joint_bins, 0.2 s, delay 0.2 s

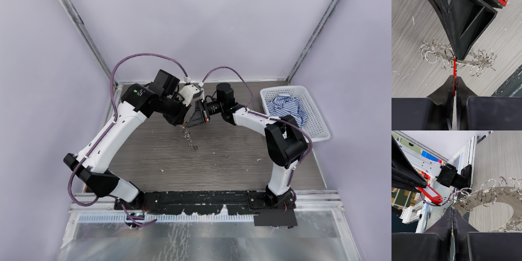R joints 30 110 74 22 -76 41, 280 59 225, -30 95 -5, 57 14 -81, 2. L joints -36 89 102 -70 9 12, 265 85 275, 33 -45 -83, -78 -62 2, 3. Camera -112 15 856, 49 2 -87, 0 -100 -3

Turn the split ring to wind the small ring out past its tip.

128 128 128 128 128 128 0 124 127 124 133 126 153 0
